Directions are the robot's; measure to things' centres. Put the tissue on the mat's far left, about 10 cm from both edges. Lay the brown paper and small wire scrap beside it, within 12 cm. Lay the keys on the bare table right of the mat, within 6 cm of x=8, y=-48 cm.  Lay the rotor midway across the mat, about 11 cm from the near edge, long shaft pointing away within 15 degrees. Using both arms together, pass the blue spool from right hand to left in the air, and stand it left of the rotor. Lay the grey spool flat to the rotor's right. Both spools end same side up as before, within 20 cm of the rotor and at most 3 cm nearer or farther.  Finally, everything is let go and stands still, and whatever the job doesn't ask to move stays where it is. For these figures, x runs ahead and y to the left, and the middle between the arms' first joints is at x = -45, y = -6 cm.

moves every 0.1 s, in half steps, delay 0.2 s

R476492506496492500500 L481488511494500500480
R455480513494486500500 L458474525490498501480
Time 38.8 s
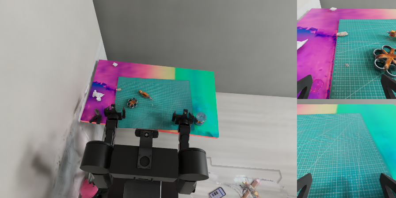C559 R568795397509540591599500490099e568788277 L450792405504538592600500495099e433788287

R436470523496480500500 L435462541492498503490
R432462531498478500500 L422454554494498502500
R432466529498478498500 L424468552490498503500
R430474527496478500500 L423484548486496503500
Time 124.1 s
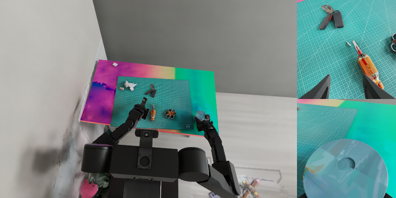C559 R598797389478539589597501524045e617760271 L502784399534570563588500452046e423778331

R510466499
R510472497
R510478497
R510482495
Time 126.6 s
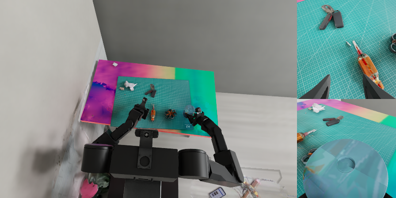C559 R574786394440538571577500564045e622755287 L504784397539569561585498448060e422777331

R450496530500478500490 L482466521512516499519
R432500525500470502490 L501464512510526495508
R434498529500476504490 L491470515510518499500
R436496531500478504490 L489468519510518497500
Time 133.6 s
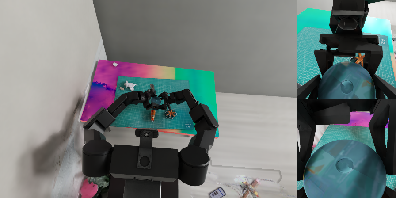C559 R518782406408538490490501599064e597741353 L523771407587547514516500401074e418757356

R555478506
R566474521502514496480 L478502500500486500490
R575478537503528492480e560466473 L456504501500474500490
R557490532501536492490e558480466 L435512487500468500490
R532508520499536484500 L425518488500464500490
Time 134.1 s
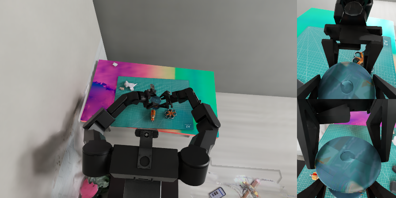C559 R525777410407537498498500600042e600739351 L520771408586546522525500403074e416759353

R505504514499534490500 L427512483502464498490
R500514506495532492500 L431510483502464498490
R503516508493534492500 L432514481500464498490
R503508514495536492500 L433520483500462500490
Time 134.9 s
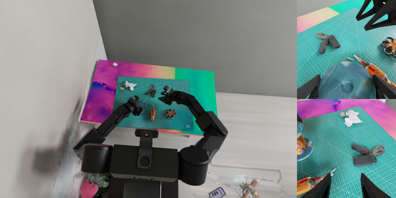C559 R528781423429554544552498586043e607744342 L492780405561547564572500431074e405770326

R475508508494532498500 L487536493500486498490e517524463
R462508507494530498500 L504534494498494496490
R467512509494532496500e452548498 L502528500498498498507
R473512510494534498500e448548500 L498528500
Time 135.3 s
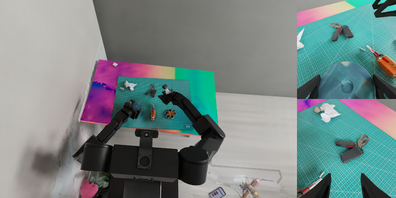C559 R527783428446560559574499568043e603750340 L488786404554546571580501439074e405774318

R471516508492534501500 L500524496496500500522
R473518508492532499500 L500516496496500500522
R473516510492534499500 L500512496496498500514
R473522508490534499500 L500514496
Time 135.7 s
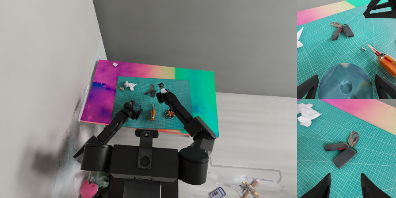C559 R525785432466565568589499545043e593757342 L488788405553546571580501440093e406774318

R471528508488534501500 L502512496
R479534510486536499500 L502512496
R483536509486534497500 L500512496
R481532513488534499500 L500510498
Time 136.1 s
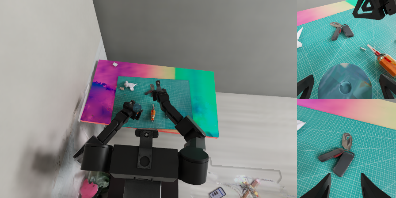C559 R521787435486569571598500519043e579761346 L488788405554546571580500440094e406775318

R483530515488536499500 L500508498
R485524519490536499500
R489522519490536499500
R495524514490532499500
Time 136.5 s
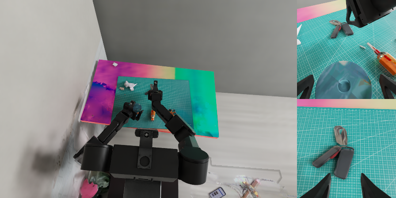C559 R518794437504575566600501493043e565762350 L488790404553547571580500440094e406775317

R501518512492524501500
R507514510496514500500
R511514509500508498500
R508516505498506500500
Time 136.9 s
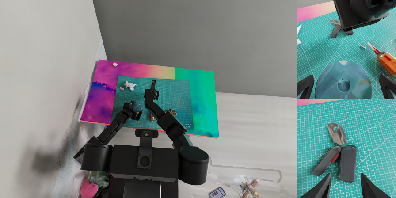C559 R516797439514578560597500477043e555761353 L488790404553547571580500440094e406775317

R502516504498506500500
R500514504498506500500
R498512502
R502504502
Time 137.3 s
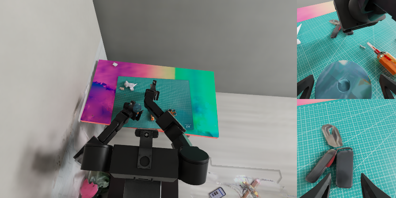C559 R517800439517578560596499473043e553761353 L488790404553547571580500440094e406775317

R504500502
R502498502
R502498504
R502498504
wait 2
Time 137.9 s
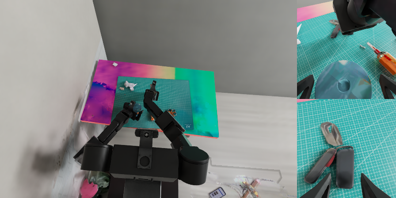C559 R517801440518579559596499473043e552761353 L488790404553547571580500440094e406775317

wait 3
R500506500500502500500 L498480494500496500500
R500514498500504500500 L495462488500494500500
R498518496 L504438478504486498500
R494522496 L504428474506474498500
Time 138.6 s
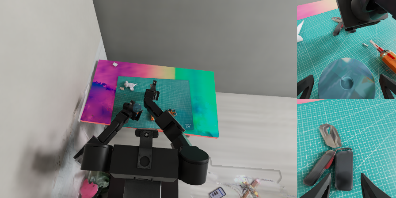C559 R518801440519578560596499471043e552761353 L487789403550549571582500443094e408776316

R498524496 L517426463505474492500
R500524494 L517428461505476492500
R499518492 L514450475504488494500
R495514492e506496504 L517474487504502494500
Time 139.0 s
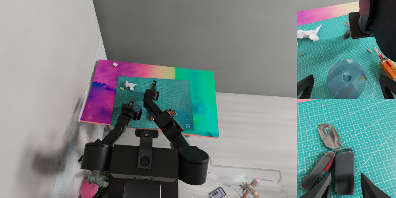C559 R518803441519578560596499470043e551761353 L484778399531548582593502464094e413780313

R495512492e506494506 L504490496
R504504500502498496473 L500494498
R508502501500500498472 L500494498
R508502499500500498485 L502494498
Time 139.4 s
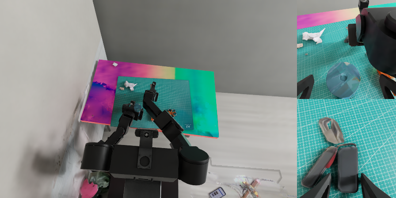C559 R516805440518579559596501471031e550760354 L486775398531547583593501464094e417782312

R508502499500500498489 L502494498
R506502500500500498489 L502496498
R506502500500500498489
R506496502
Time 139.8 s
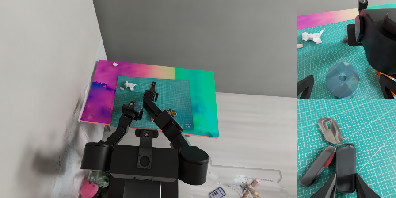C559 R516805440518579559596501471028e550760354 L486775398532546583593500464094e417782312

R508492501
R506476502
R506468502
R506466506
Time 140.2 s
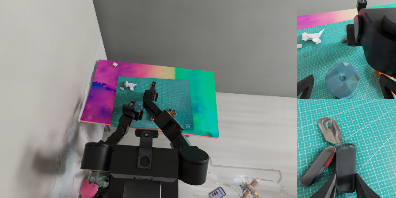C559 R516804439518580557595500470028e551760355 L487775398532546583593500463094e417782312

R503464508506498500490
R500466506
R500470506e513482513
R501472508e513480515
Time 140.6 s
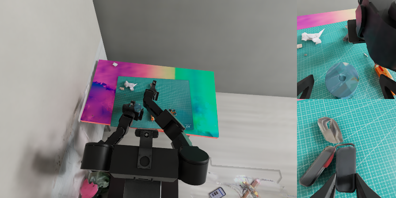C559 R517800439518580557596500471028e553758356 L487775398532546583593500463094e417782312

R501470508
R500472506
R498478504
R500484504
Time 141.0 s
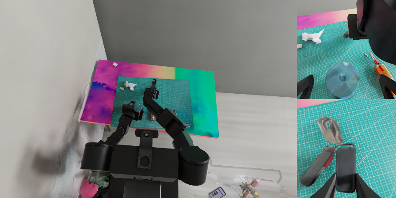C559 R517796440518580558596500471028e554756357 L486775398532546583593500463094e417781312

R502488504
R502490504
R502492504
R502490504
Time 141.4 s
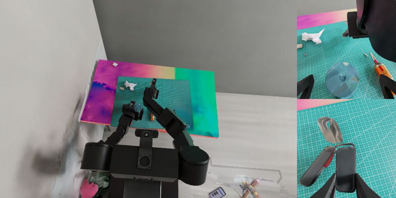C559 R517795440518580558596500471028e555755358 L487775398532546583593500463094e417781312

R502492504
R502492504
R500494502
hold
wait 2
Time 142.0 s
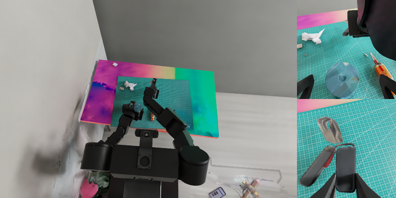C559 R517794440518579559596500471028e556755358 L487775398532546583593500463094e417781312

hold
R525494492
R549488482
R573490479502498500490
R574502472
R565512463
